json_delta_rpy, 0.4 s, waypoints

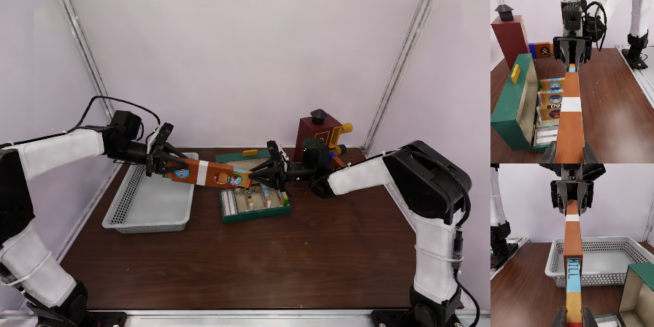R 337 -14 197, -2 100 -4, 100 2 -1, 12. L 334 181 245, 2 -96 -28, -100 -2 1, 21. Camera -176 10 659, 77 0 -63, 0 -100 0

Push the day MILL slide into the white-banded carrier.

{"right": {"position": {"x": -0.5, "y": 19.0, "z": 7.3}, "rotation": {"roll": -0.4, "pitch": 0.2, "yaw": 0.1}, "grip": 0.00}, "left": {"position": {"x": 0.9, "y": 0.2, "z": -0.7}, "rotation": {"roll": -0.3, "pitch": 0.1, "yaw": -0.1}, "grip": 0.00}}
